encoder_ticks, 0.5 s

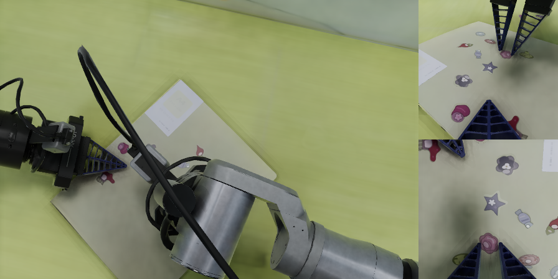R joints -44 -20 65 -105 -29 79 -69, 275 59 26, 21 31 -93, 87 -49 3, 23. L joints -41 54 -85 -51 0 -65 54, 301 171 26, 6 -93 -37, -100 -7 0, 0. Camera 162 -12 823, 26 5 -96, 21 -98 0
1545,1822,2788,859,1714,2952,1261,23,1583,2663,1080,1469,2051,1304,2668,0

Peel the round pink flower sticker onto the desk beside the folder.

1540,1816,2779,826,1707,2981,1270,0,1583,2666,1080,1465,2050,1307,2668,0
